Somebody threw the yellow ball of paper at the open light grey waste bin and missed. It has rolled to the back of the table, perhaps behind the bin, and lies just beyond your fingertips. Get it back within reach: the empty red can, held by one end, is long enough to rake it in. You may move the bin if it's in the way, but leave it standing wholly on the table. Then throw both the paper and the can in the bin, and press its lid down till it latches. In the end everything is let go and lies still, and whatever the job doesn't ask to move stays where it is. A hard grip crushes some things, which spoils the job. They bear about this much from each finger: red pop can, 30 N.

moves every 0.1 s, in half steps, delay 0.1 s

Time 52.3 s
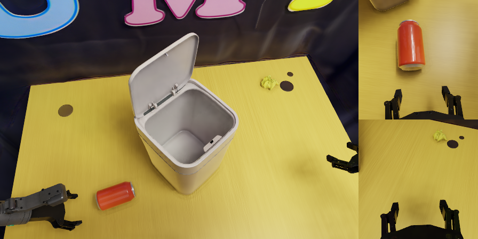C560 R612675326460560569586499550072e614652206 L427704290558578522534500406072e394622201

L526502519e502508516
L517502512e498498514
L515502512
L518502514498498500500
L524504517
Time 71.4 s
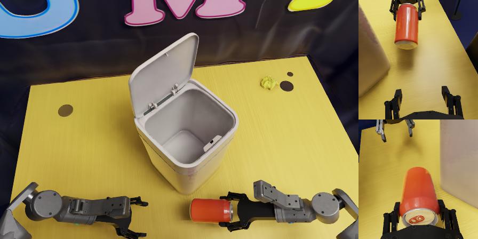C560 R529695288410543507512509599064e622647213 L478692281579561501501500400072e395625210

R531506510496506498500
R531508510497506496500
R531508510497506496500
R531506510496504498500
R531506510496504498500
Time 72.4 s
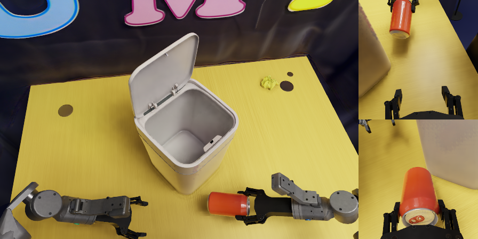C560 R542698294413547513522513597064e625644212 L478692281579561501501501400072e394624211

R530508516497506496500
R528506515497506496500
R526504515498506498500
R526504517498508498500
R526502519498508498500
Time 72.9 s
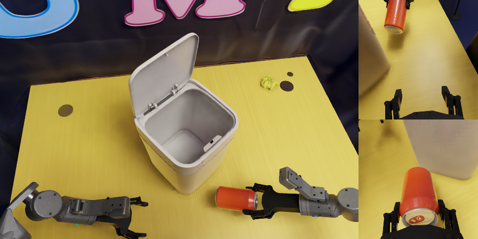C560 R549699297414549517527515595064e627642213 L478692281579561501501500400072e394624211

R526502521498508498500
R526502521498508498500
R525502523500508496500
R525502525500508496500
R522500521498508498500
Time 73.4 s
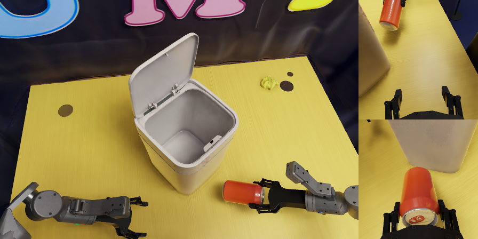C560 R554699302417551522534516593064e627642213 L478692281579561501501500400072e394624211

R519498522500508498500
R519498526500508498500
R519498528500510498500
R518498530500510498500
R519498528500510498500
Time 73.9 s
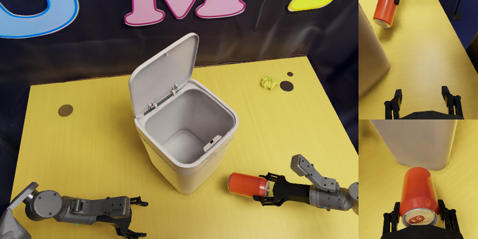C560 R559700307419552527541516590064e627642214 L478692281579561501501500400072e394624211

R519498528500510498500
R517498526500508498500
R515496528500508500500
R513496530502510500500
R512496532502512498500
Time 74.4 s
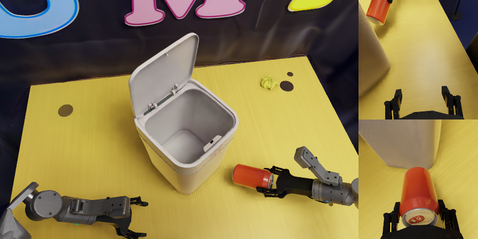C560 R562699314422553533548516586064e626643215 L478692281579561501501500400072e394624211

R513496530500510498500 Le497492508
R512494532502510498500 Le497492508
R512496532502510498500
R513496530500510500500
R510496521500508500500
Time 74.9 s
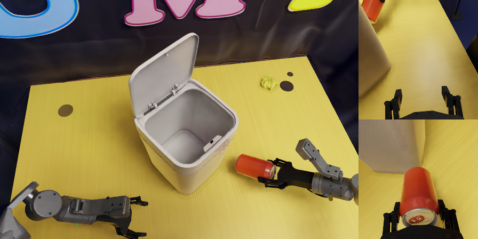C560 R565699321426554540556515582064e625645217 L478692281579561501501501400072e394623211

R507496523502508498500
R509496529502508498500
R508494531502508500500
R508494531502510500500
R509496529500510498500
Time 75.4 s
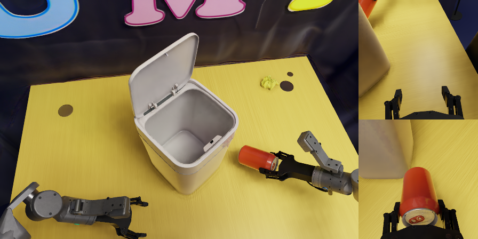C560 R567698327430554546562514577064e624647219 L478692281579561501501500400072e394623212

R509496529500510498500
R506494531502510498500
R505496525502508500500
R505496525502508500500
R509498527500510498500
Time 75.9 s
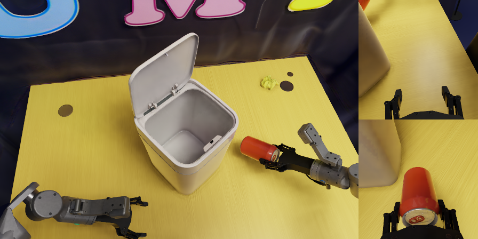C560 R569697334435555552568512572064e622649221 L478692281579561501501500400072e394623212

R509496529500510498500
R508496531502508500500
R506496531502508500500
R509496529502510498500
R507496529502510498500
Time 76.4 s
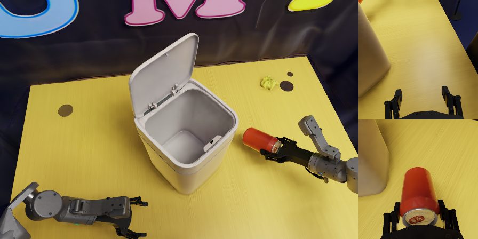C560 R571697342440555558574511566064e620651224 L478692281579561501501500400072e394623212

R505496525500508500500
R507496525500508500500
R509496529502510498500
R507496529502510498500
R507496529500510500500
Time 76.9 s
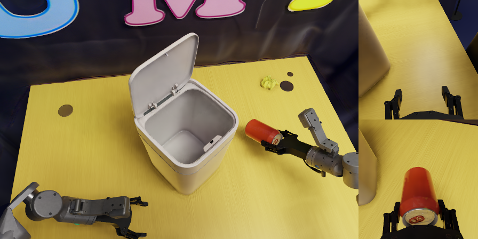C560 R573696348446555564580510560064e617653226 L478692281579561501501500400072e394623212

R509496529500510500500
R508496531502508498500
R507496529502508498500
R505496525500508500500
R505496523500508500500
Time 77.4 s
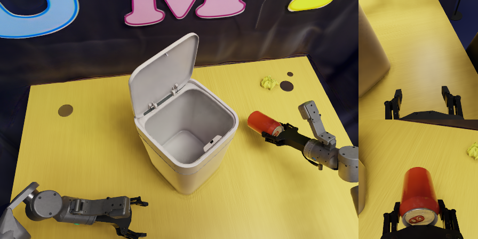C560 R575695355451555568584509553064e614655230 L478692281579561501501500400072e394623212

R507496523502508498500
R506498521502506498500
R504498517500506500500
R504498517
R504498517500504500500
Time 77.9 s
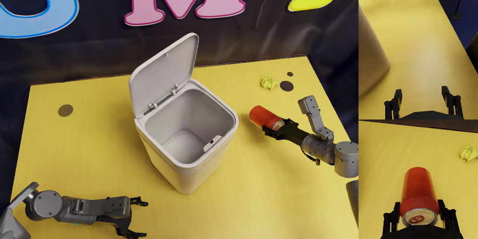C560 R577695360456555571587508548064e612656233 L478692281579561501501500400072e394623212

R504498515500506498500e485508506
R503498512e485508504
R503494512502504500500
R505494511
R505498511502504500500
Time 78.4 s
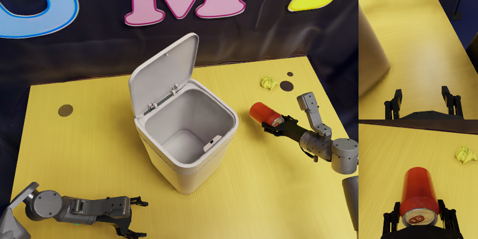C560 R577695363458555572589507545064e609658235 L478692281579561501501500400072e394623212

R507498511
R505498511500504500500
R505496511
R503496510
R505498511500504500500
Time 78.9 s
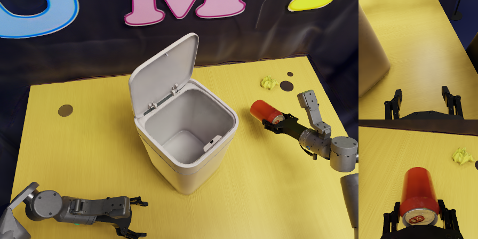C560 R578694365460555574590507543064e608658236 L478692281579561501501500400072e394623212

R505498511
R503498508500504500500
R503498508
R501500506
R502500504
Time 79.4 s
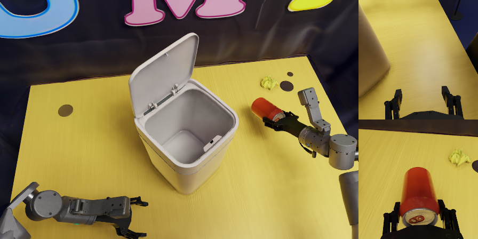C560 R579694367462555575591507541064e607659238 L478692281579561501501500400072e394623212

hold
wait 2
R509496529502510496500
R517492558504518497500
R512488564504518498500
R516490566504518497500
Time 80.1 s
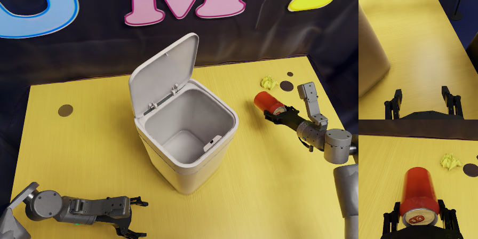C560 R581693375470554579594505533064e604659242 L478692281579561501501500400072e394623212

R516490570504518497500
R514488566504518498500
R514488566502520498500
R516490568502522498500
R511488560502518498500
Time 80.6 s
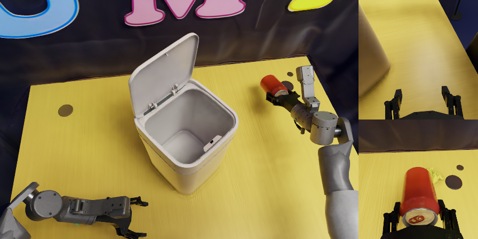C560 R587692392487553584599500515064e595658255 L478692281579561501501500400072e394623212

R511488560502520498500
R514490566502526500500
R506492547502518502500
R507498545502514500500
R513510556500516500500
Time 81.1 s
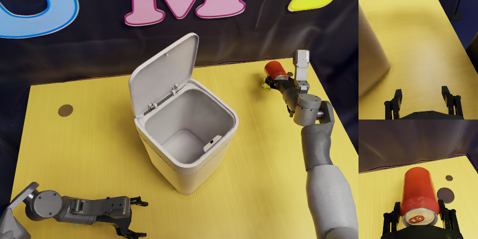C560 R590690406503551586600499497064e585653269 L478692281579561501501500400072e394623212

R505520555500508502500
R504526549
R503534525
R501532508
R502536500
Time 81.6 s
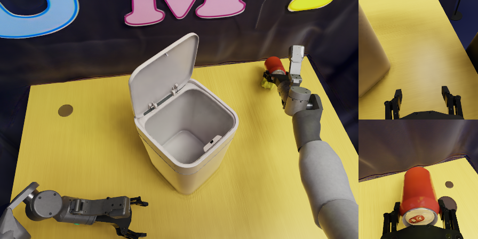C560 R591697416508551586600499491064e581644281 L478692281579561501501500400072e394623212

R500538498
R496524467
R493510439
R497514445
R499514445
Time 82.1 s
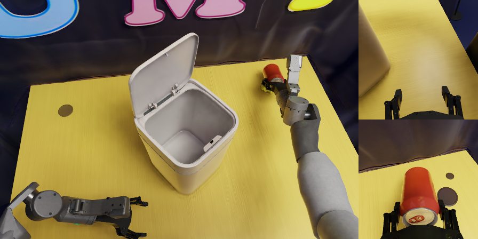C560 R590701410507551586600499492064e582649275 L478692281579561501501500400072e394623212

R496514431
R498516447
R499516445
R496516431
R499518445
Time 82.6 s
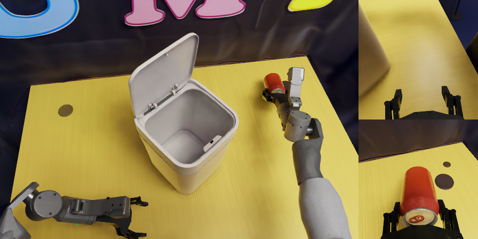C560 R589701397507550586600499492064e583659260 L478692281579561501501500400072e394623212

R499518443
R498516429
R499518445
R499518443
R496518429
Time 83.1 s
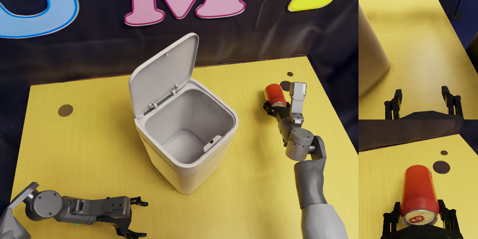C560 R588702384507550586600499492064e584664246 L478692281579561501501500400072e394623212

R499518445
R499514443
R498506431
R499470441
R502432464
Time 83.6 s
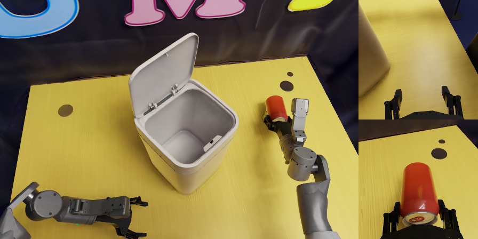C560 R587703370507551586600499492064e584667233 L478692281579561501501500400072e394623212

R502398484
R501390488
R503432494e512498503
R504474502e512498501
R504500500
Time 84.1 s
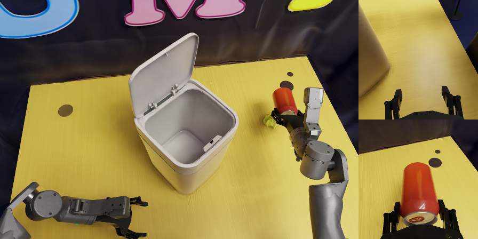C560 R587684366507551586600500491064e585667230 L478692281579561501501500400072e394623212

hold
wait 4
R473462489506484501500
R444424477510468501500
R437404472512464499500
R435406472512464499500
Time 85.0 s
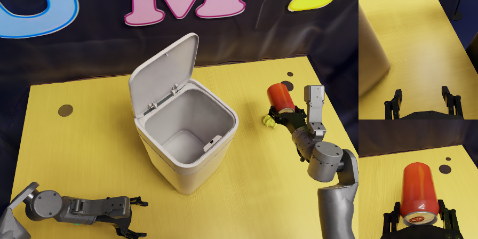C560 R579674363494547588600501506064e591665229 L478692281579561501501500400072e394623212

R435408472514464500500
R437408470514464500500
R437408470512464499500
R441406473512464497500
R437412470512464497500
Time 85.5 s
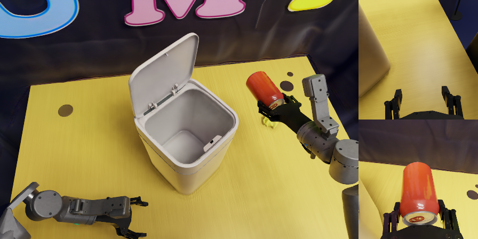C560 R561651355463538585592499540064e604661229 L478692281579561501501500400072e394623212

R434420464510464499500
R438442460504470498500
R448460464500476498500
R448468464500476498500e529476524
R446476461498476498500e532474522
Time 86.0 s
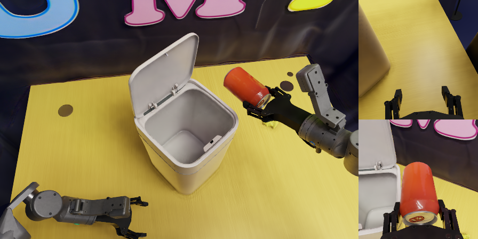C560 R545636345441535573577497564064e613656236 L478692281579561501501500400072e394623212

R447484457497476496500
R445488453497476496500
R465490472498486498500
R463494471498486498500
R448496462494480497500e517480528
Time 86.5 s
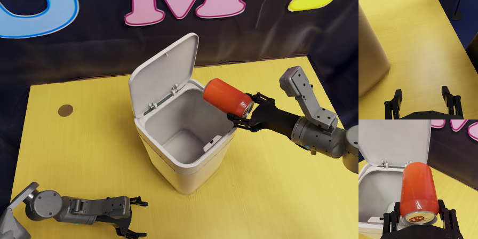C560 R533633336430539560564498577064e617651241 L478692281579561501501500400072e394623212

R443494459494478497500e518476532
R446504479498484496500
R441512491498488498500
R441522509498492500500
R447524522e482500536
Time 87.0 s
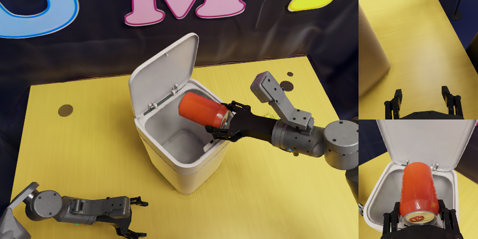C560 R518635330423542547552500586064e617648249 L478692281579561501501500400072e394623212

R468514518e495492524
R487504505500500500514
R500498502502500500509
R500498500500500500507
hold
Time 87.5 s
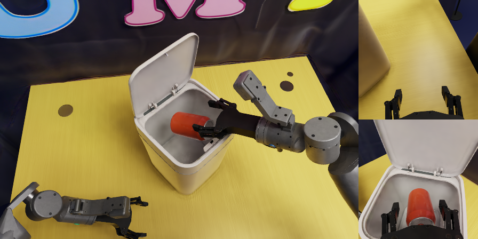C560 R513638333422542547551500586071e615648253 L478692281579561501501500400072e394623212

hold
hold
hold
R528466483
R559436465
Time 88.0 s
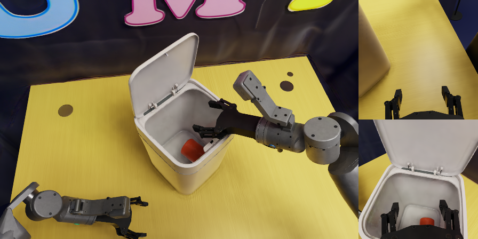C560 R514637332422542546551501586072e616648253 L478692281579561501501500400072e394623212

R545456479
R514490498e519486494
Re510490499
hold
hold
